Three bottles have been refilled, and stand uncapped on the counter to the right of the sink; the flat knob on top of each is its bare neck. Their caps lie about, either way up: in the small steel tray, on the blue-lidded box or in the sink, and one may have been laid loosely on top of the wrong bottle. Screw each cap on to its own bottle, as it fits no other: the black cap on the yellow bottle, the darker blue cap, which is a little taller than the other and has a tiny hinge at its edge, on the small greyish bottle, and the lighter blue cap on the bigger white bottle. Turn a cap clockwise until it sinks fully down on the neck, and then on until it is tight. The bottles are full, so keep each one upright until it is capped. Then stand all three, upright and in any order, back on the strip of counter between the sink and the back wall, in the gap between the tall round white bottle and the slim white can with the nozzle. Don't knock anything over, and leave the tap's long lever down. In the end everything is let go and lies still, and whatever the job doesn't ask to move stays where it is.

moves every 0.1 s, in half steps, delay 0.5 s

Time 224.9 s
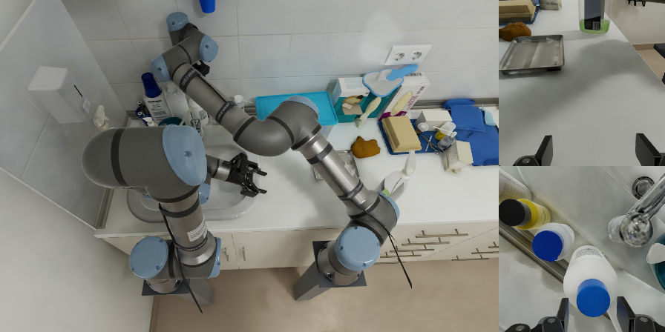C558 R441705475499600502426501433048 L518738381587549495494500400078

R500510502
R500516502
R500518500
R500518500498500500500
R500512500
R500512500
R500512500
R502514502
R502514502498500498500
R502512502
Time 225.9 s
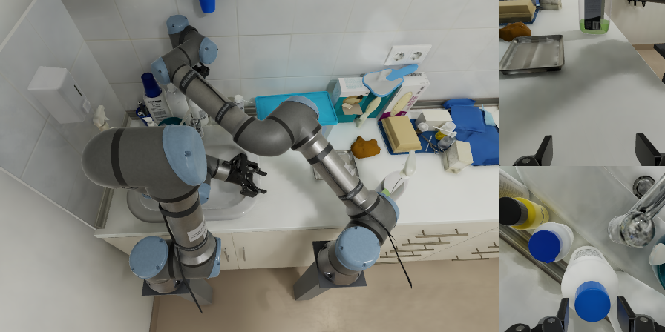C558 R441707475499600502426500433048 L518738381587549495494500400078

R502510502
R500508502498500498495
R500508502498500500495
R500508502500500500495
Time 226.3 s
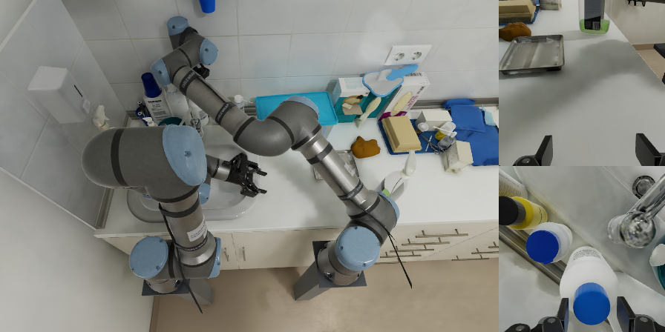C558 R441709475499600501426500433048 L518738381587549495494500400078

R502508500
R502508500
R502506500
hold
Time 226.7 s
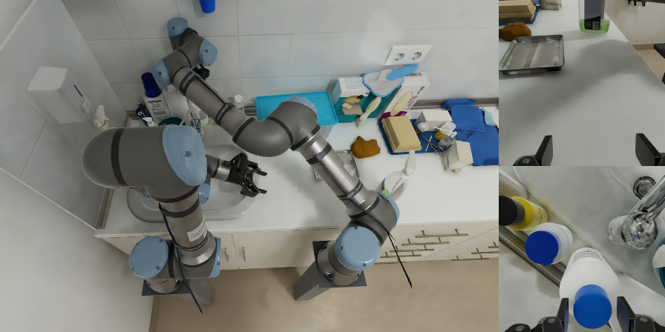C558 R441710475500600500426500433048 L518738381587549495494500400078

R500502500
hold
R500500500498500500460
R500498500498500500460
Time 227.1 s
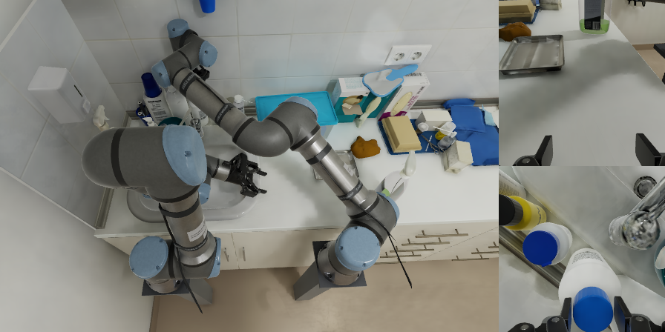C558 R441711475500600500426500433043 L518738381587549495494500400078

R500498500498500500460
R500502502
R502504502500504500465
R502506502500508500465
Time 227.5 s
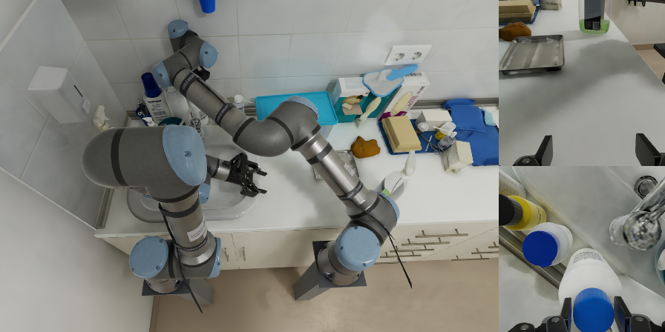C558 R441712475500600500426500433043 L518738381587549495494500400078

R502506500500516500465
R502506500500524500490
R502506500500528498490
R502506500500532498490
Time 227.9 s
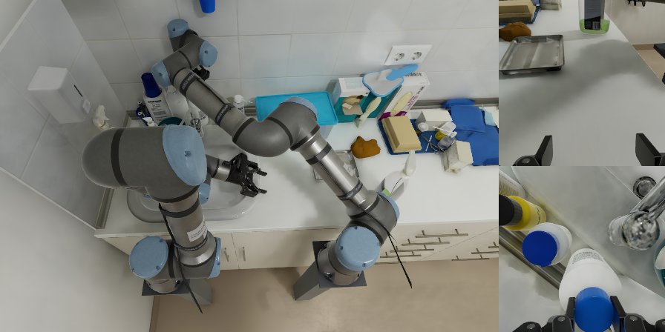C558 R441712475500600500426500433035 L518738381587549495494500400078

R502506500500532498490
R502506500500532498490
R502506500500524498490
R502506498500518498490
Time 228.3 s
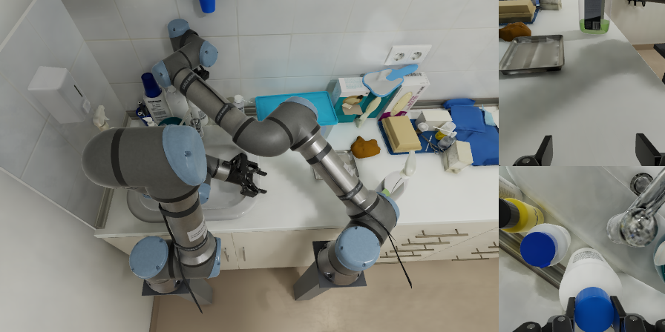C558 R440712475499600500421499438035 L518738381587549495494500400078

R502506498500510498490
R502506498
R500506498
R500504498
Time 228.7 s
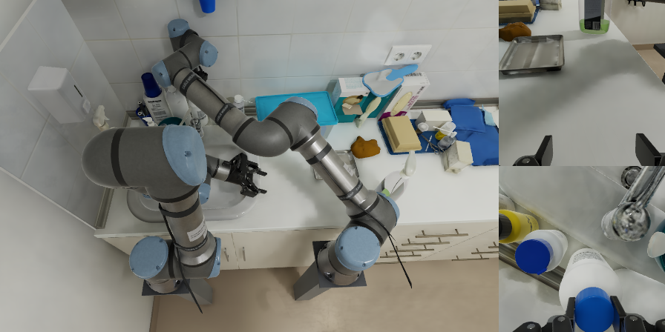C558 R441712475500600500414500449035 L518738381587549495494500400078

R500504498
R500504498
R500504500500500500514
R500504500500500500509
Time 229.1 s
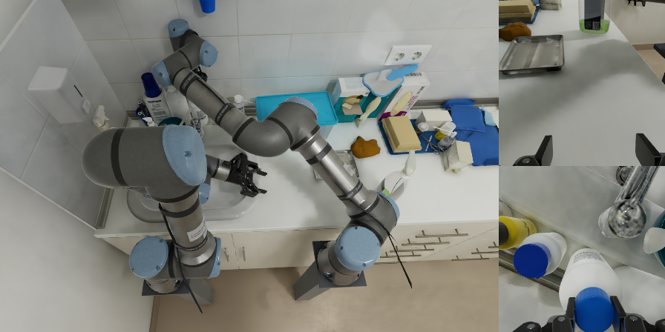C558 R441712475500600500412500453035 L518738381587549495494500400078

R500504500500500500509
R500504500500500500509
R502504498500500500506
hold
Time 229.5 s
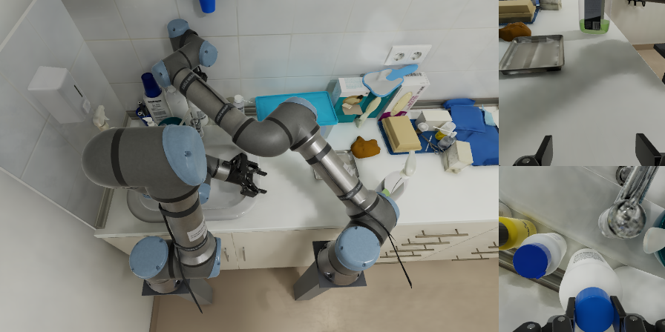C558 R441712475500600500412500453035 L518738381587549495494500400078

hold
R500496500
R500494500
R500496500
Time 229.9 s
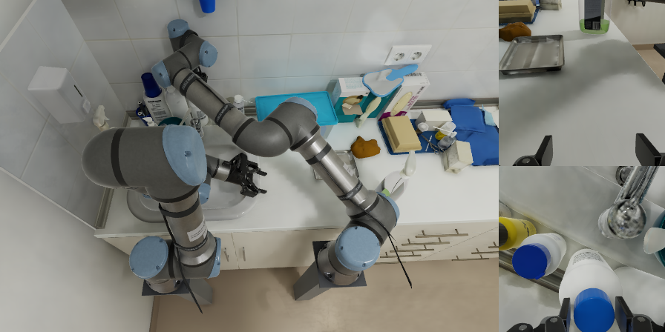C558 R441712475500600500412500453044 L518738381587549495494500400078

hold
hold
R500480500
R500458500502500502500
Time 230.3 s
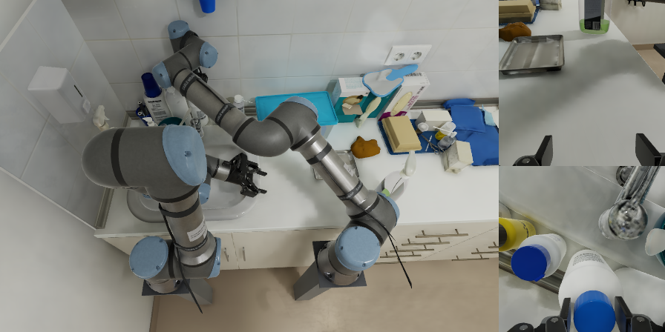C558 R441713475500600500412500453044 L518738381587549495494500400078

R520438474502500502505
R543430451502500502505
R548436442502500500512
R546448443500500500512
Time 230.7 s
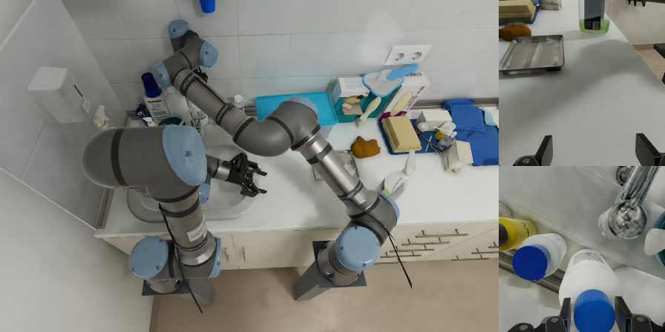C558 R441712475500600500412500453044 L518738381587549495494500400078

R541464451500500500507
R535474457500500500507
R529480464
R526484468
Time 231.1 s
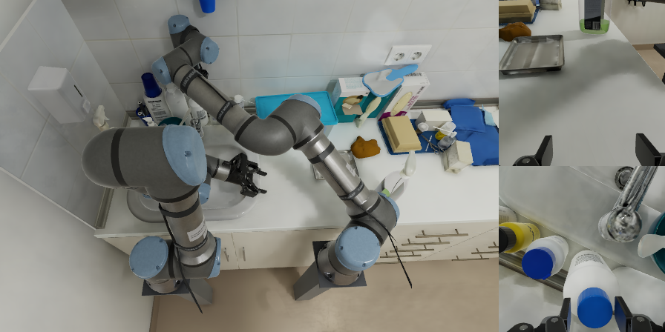C558 R444704472499600501412500453048 L518738381587549495494500400078

R522486472
R520488474498500498500
R518488477
R515492481
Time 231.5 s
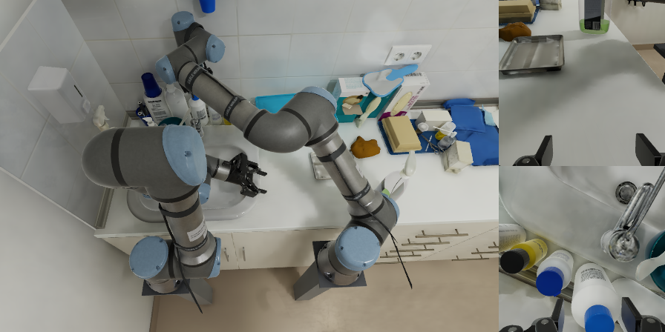C558 R449700466499600501411500453056 L518738381587549495494500400078

R513492483
R511494483
R511494485
R509494485
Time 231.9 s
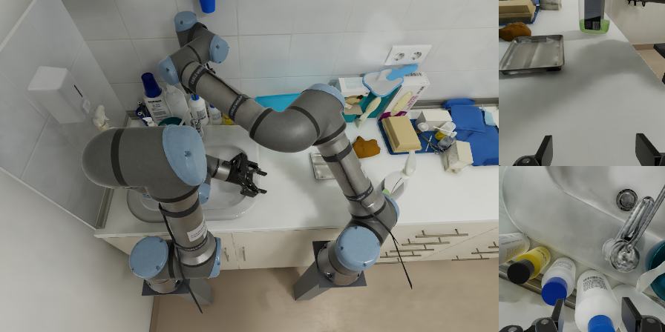C558 R451698463499600501411500454056 L518738381587549495494500400078

R509494487
R507496487
R507496489
R505496490
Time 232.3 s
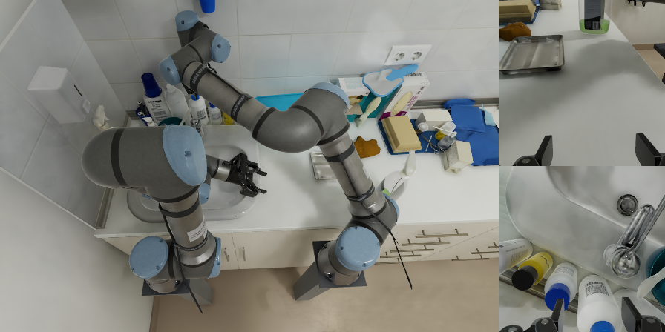C558 R453697461500600500411500454056 L518738381587549495494500400078

R505498492
R503498492
R503498492
R503498492
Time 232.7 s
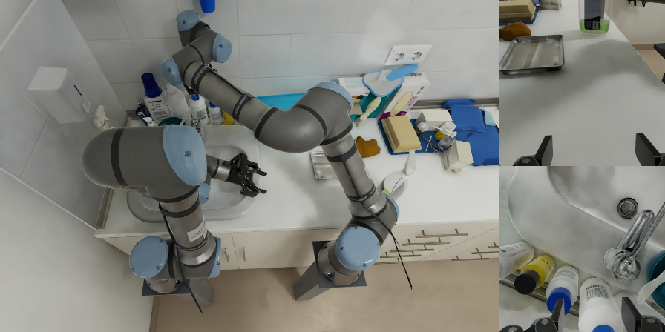C558 R454696460500600500411500454056 L518738381587549495494500400078

R503498492
R503498492
R504498494
R504498494
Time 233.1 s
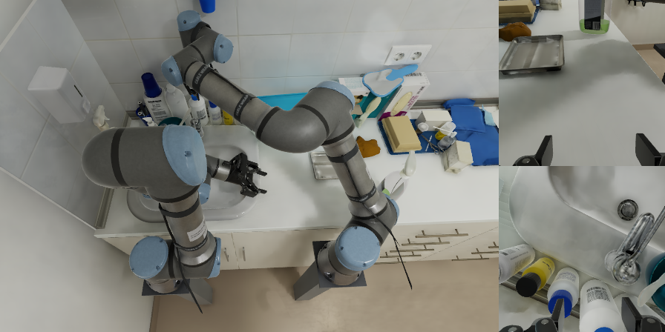C558 R455696459500600500411500454056 L518738381587549495494500400078

R504498494
R504498494
R503498492
R502500494
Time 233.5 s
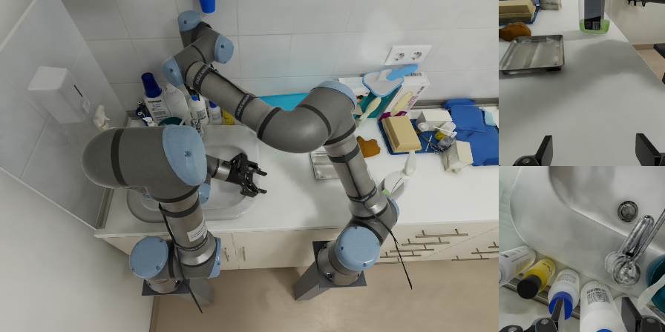C558 R456695458500600500411500454056 L518738381587549495494500400078

R502500496
hold
hold
hold
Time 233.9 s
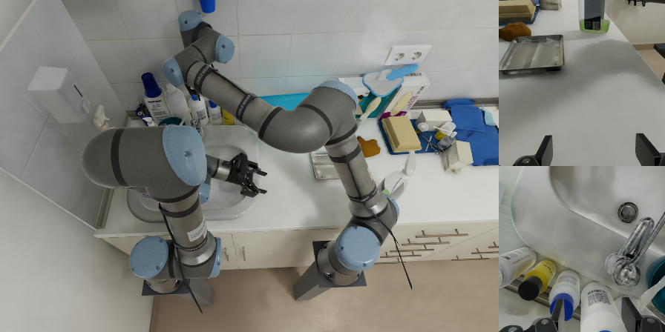C558 R456695457500600500411500454056 L518738381587549495494500400078

hold
hold
hold
hold
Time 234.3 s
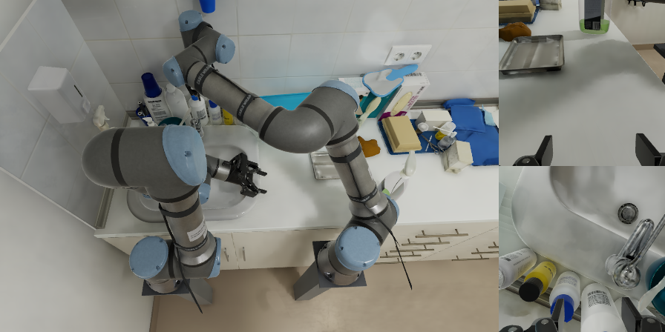C558 R457695457500600500411500454056 L518738381587549495494500400078

hold
hold
hold
hold
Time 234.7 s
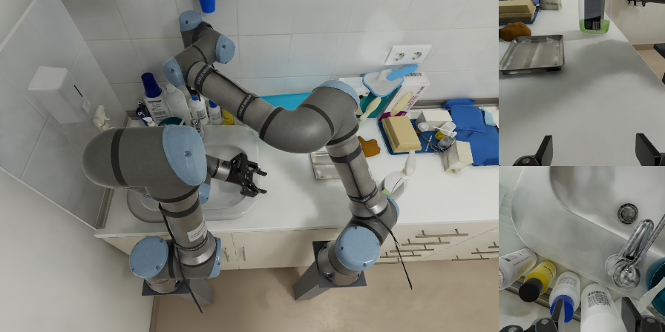C558 R457695457500600500411500454056 L518738381587549495494500400078

hold
hold
hold
hold
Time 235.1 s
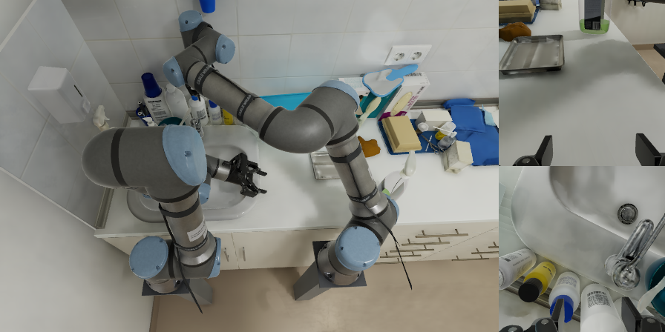C558 R456695457500600500411500453056 L518738381587549495494500400078

done
